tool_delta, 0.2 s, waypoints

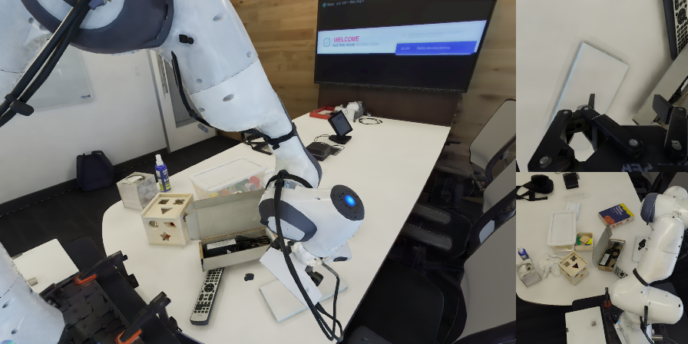R 53 549 470, -27 90 34, -71 -42 56, 80. Camera 648, -1 45 89, 100 3 0

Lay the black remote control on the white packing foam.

R538547507510503487501
